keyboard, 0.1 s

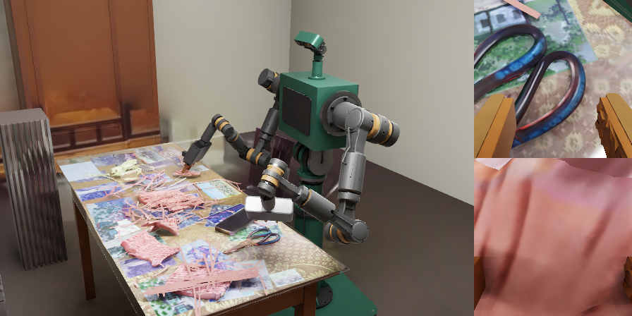R -228 805 2058, -52 85 8, 33 11 94, 47. L 111 732 1424, 11 70 71, 99 0 -16, 27. Camera 832, 0 34 94, 100 0 0

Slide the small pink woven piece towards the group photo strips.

R> d5 s3 q1 x1 L> x1
